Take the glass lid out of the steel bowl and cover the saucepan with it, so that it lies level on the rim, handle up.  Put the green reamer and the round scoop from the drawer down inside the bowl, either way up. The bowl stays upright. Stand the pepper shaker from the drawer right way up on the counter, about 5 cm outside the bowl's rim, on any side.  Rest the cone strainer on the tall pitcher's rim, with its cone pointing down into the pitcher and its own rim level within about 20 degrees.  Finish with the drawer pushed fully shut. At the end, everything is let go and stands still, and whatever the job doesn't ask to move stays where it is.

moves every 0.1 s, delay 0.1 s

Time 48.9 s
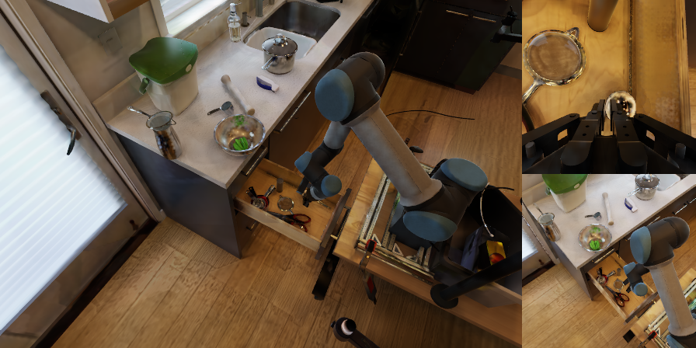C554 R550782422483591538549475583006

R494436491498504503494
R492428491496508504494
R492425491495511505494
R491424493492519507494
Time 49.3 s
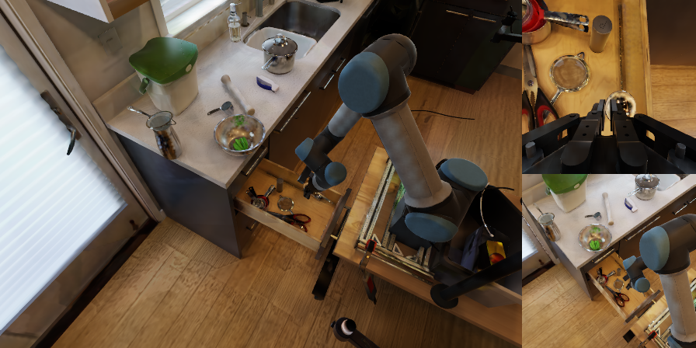C554 R548759419482592536555479581006

R491424495491524509494
R491424497489530510494
R491424498489532510494
R489424499488534510494
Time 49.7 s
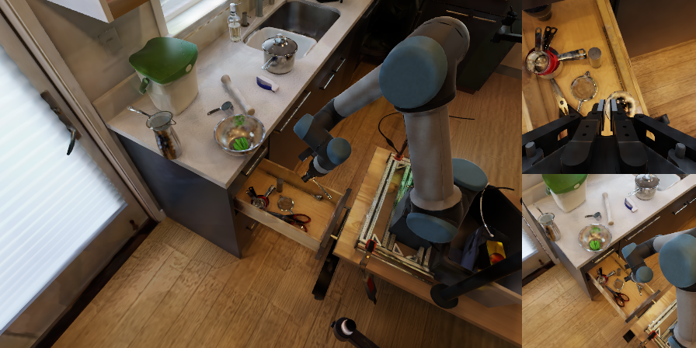C554 R545733418483594530579495561006

R488424500488535510494
R482425504488537509494
R477427507487539509494
R466434514487541508494
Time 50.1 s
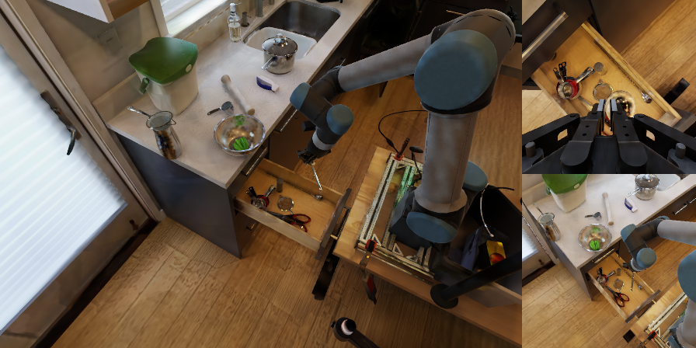C554 R540706418484596523597512520006

R460440517486543508494
R449452525487542506494
R445462528487541506494
R439476533488537504494
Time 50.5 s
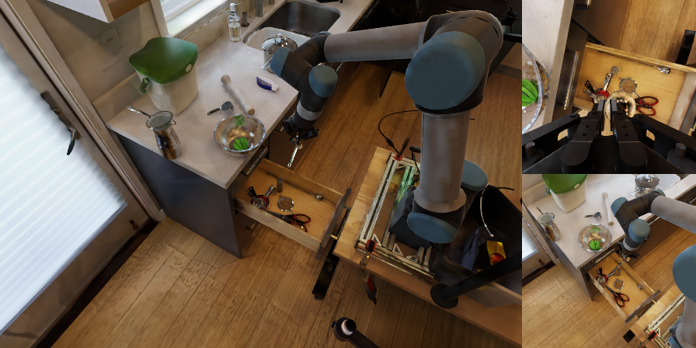C554 R525686426485598514592519467006

R438483534488536503494
R436490535489533502494
R436492535489533501494
R440502532490531501494
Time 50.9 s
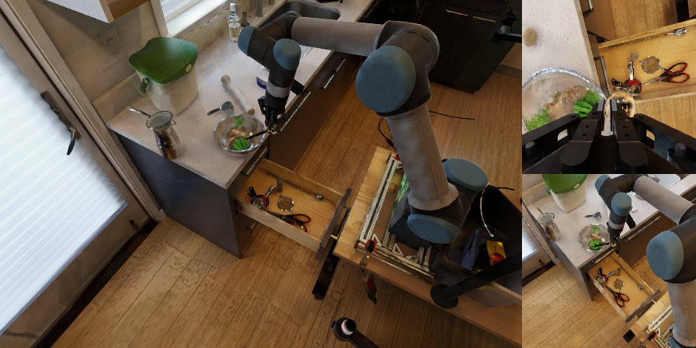C554 R503680438486599507568515428006

R444512530491529500494
R462533520494520500494
R477548512496512499494
R493552502498504499494
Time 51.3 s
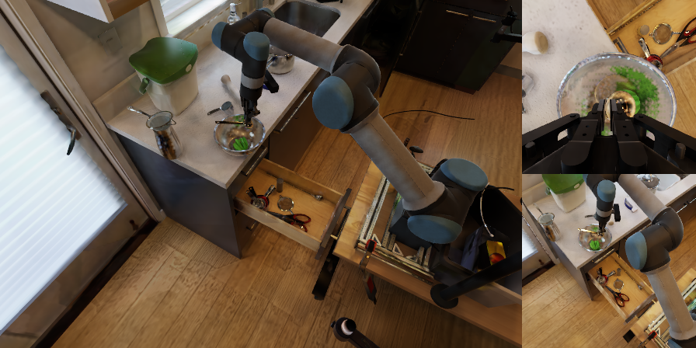C554 R485686448487599501541507409006

R497545500
R500533498
R500526499
R500518499
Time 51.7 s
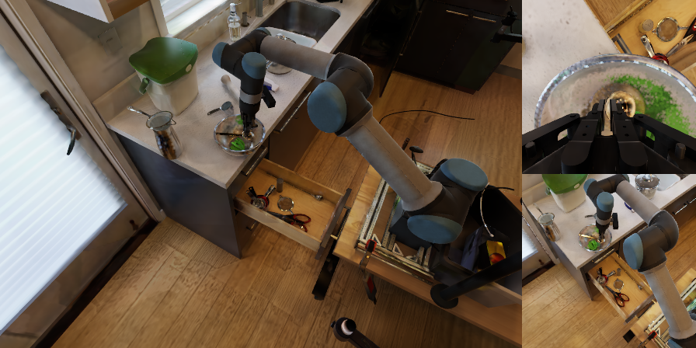C554 R484701449487599501539506408006

R500514498
R501508498
R500504498
R501502499
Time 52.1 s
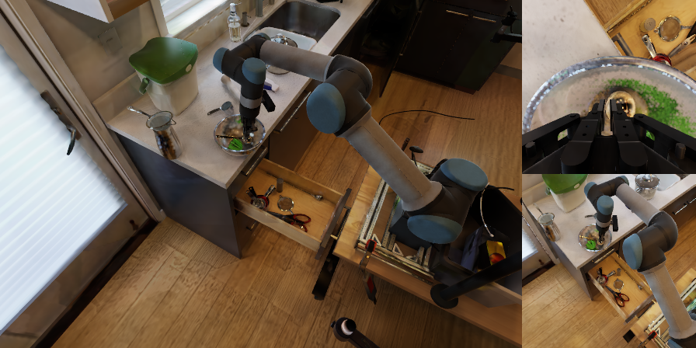C554 R484705449487599501539506408006

hold
hold
hold
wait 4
R500500499500500500514
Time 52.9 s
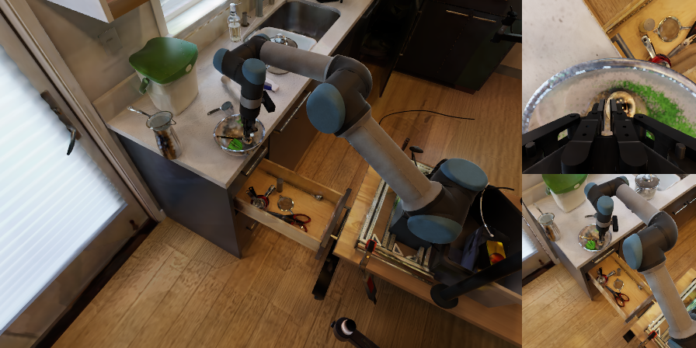C554 R484705449487599501539505408006

R500500499500500500514
R499500500500500500514
hold
hold
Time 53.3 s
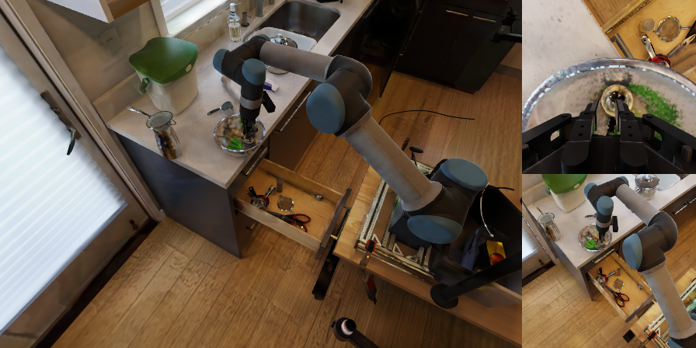C554 R484706449487599501539505408020

hold
hold
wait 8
R500493500500500500533
R500487500500500500533
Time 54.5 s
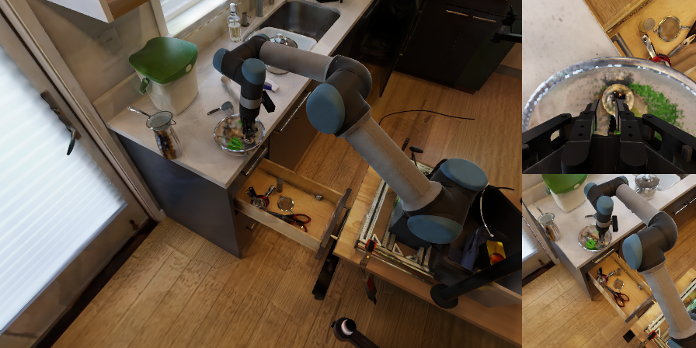C554 R484705449487599501539505408021

R502468499500499501531
R504453499501498501519
R520451493505486504507
R535461489508475506500
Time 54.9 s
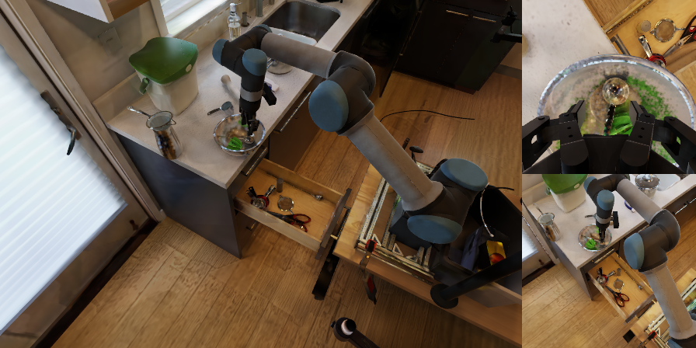C554 R485695448487599501541506409052

R553476482513463508500
R557483482515460508500
R562494479519457507500
R561498480520457507500
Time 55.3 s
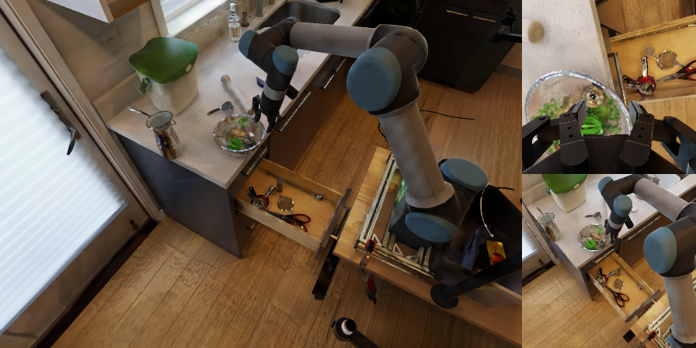C554 R503688442477597508574523437052

R555513482522457505500
R549524484523458504500
R534546489524460502500
R525558492524462501500
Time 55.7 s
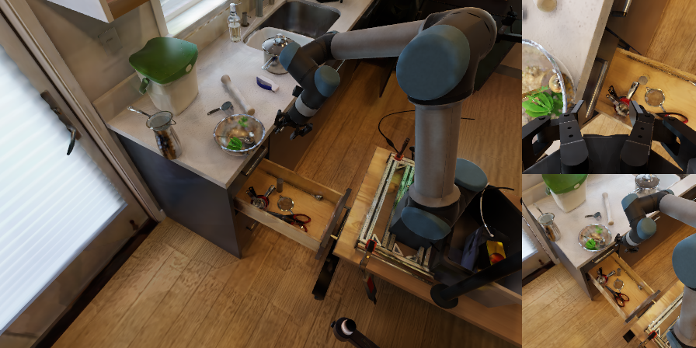C554 R521694435464592517592538491052

R512570497522467500500
R507573498519471499500
R502576499518474498500
R502576499519473497500
